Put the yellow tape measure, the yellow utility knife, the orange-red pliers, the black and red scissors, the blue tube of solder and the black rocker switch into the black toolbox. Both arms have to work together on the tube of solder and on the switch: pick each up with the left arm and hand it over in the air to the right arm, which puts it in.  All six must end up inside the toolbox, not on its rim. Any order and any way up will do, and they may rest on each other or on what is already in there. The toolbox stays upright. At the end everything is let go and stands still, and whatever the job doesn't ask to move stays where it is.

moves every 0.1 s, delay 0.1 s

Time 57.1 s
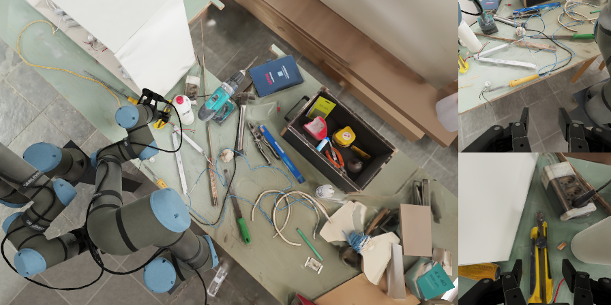C580 R425828352519591537589500455059 L402788235554579529540506409044

hold
R501511500501501500500
R501522499501502500500
R501530499
R500529499
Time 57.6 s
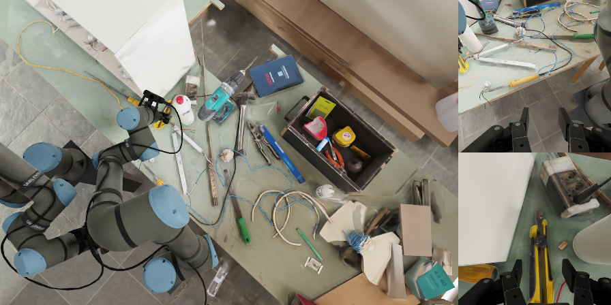C580 R425833352520590538589500454059 L402788235554579529540506409044

R500523500
R500517500
R500508500500500500460
R500505500500500500460
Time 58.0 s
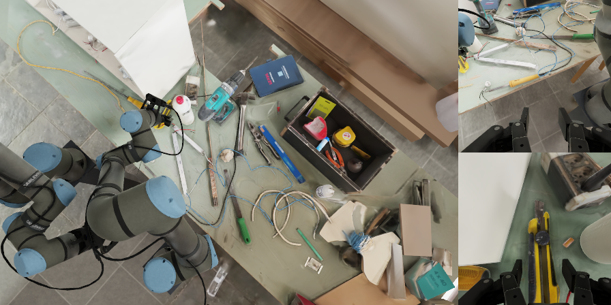C580 R425840352520590538589500454058 L402788235554579529540506409044

R500501500500500500460
R500501500500500500460
R501501499499500500460
R501501499499500500460
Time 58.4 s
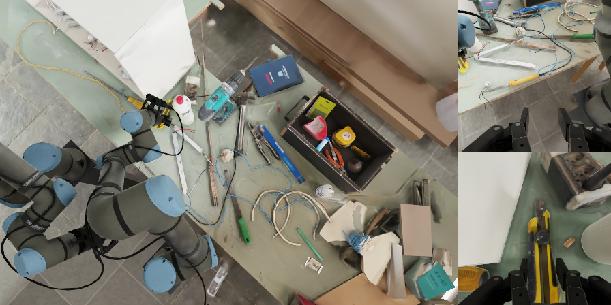C580 R425841352520590538589500454043 L402788235554579529540506409044

R499493498
R497485496
R489482491
R482486487
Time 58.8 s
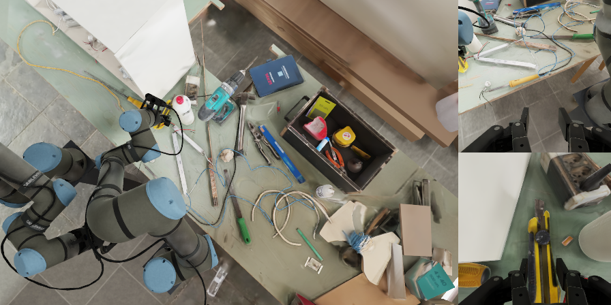C580 R424838351520591537589499454043 L402788235554579529540506409044

R477492483
R477493483
R480494485
R483494486
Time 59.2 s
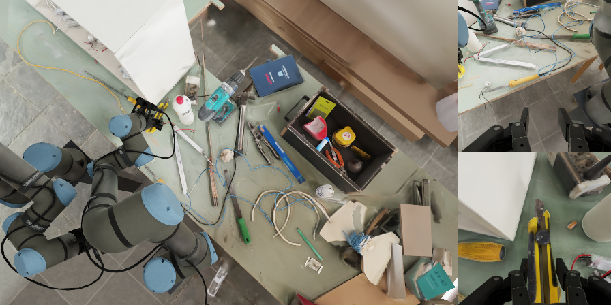C580 R416835345520591537589500454043 L402788235554579529540506409044

R491496492
R496497497
hold
hold
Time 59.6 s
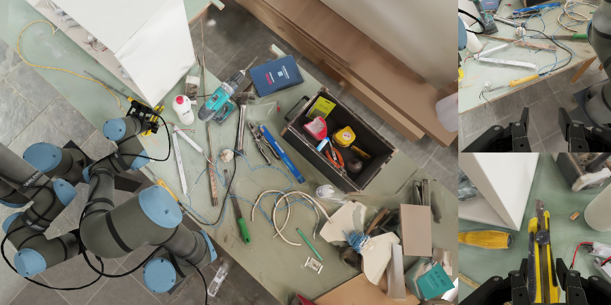C580 R413834343520591537589500454043 L402788235554579529540506409044

R500485500
R500472499
R505449500500503501490
R509438502500505502490
R515428504500509504490
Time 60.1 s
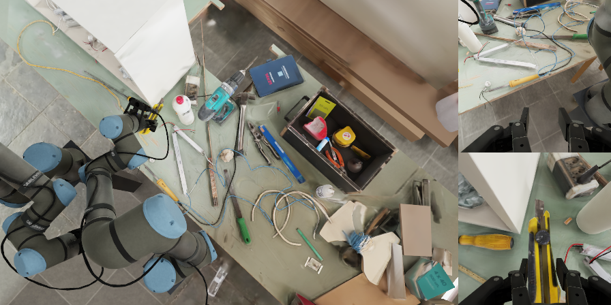C580 R414823342520591536588500452043 L402788235554579529540506409044

R517428505499511505490
R521427506498514505490
R522427506498514505490
R524429506498516505490
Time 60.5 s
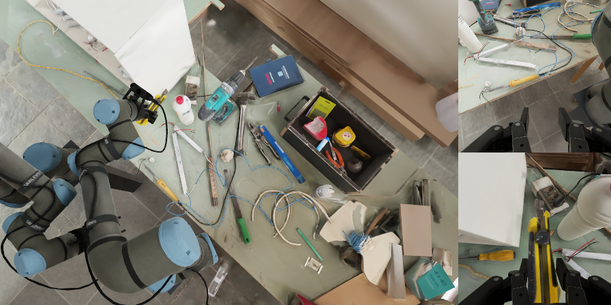C580 R420797344520593532580503440043 L402788235554579529540506409044

R525430506498517505490
R529431506498518505490
R532432506498518505490
R537442504498518505490
